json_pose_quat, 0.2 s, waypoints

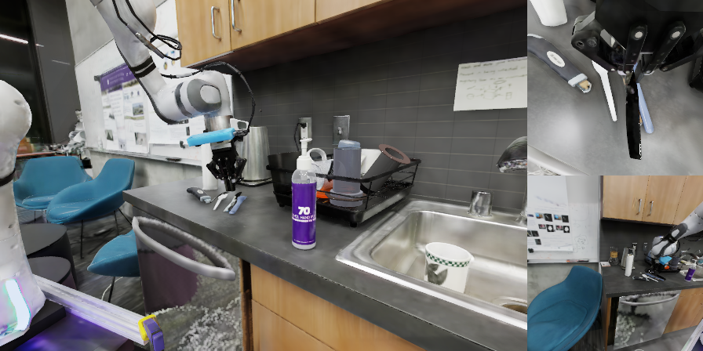R 499 -174 54, -3 -14 -99, 8 -99 14, 13. Camera -172 -570 240, 90 38 -19, 38 -92 -3
{"arm": {"position": [0.499, -0.174, 0.054], "rotation": [0.071, 0.997, 0.037, -0.016], "gripper": 0.013}}

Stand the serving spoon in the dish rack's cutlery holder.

{"arm": {"position": [0.509, -0.193, 0.097], "rotation": [0.106, 0.992, -0.014, 0.060], "gripper": 0.000}}
